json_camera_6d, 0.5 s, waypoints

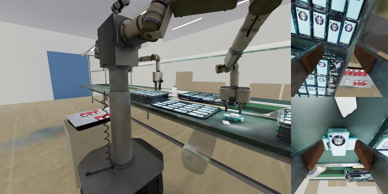R 576 92 736, 27 89 38, -63 -14 77, 66. L 125 -81 1133, 1 99 17, -59 14 -79, 67. Camera 283, 0 -98 -18
{"right": {"position": [0.576, 0.092, 0.736], "rotation": [-0.732, 0.443, -0.518, -0.628, -0.142, 0.766], "gripper": 0.066}, "left": {"position": [0.125, -0.081, 1.133], "rotation": [0.807, 0.095, -0.583, -0.591, 0.142, -0.794], "gripper": 0.067}}

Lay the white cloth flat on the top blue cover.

{"right": {"position": [0.518, 0.118, 0.701], "rotation": [-0.415, 0.163, -0.895, -0.910, -0.073, 0.409], "gripper": 0.065}, "left": {"position": [0.126, -0.081, 1.133], "rotation": [0.806, 0.095, -0.584, -0.591, 0.142, -0.794], "gripper": 0.065}}
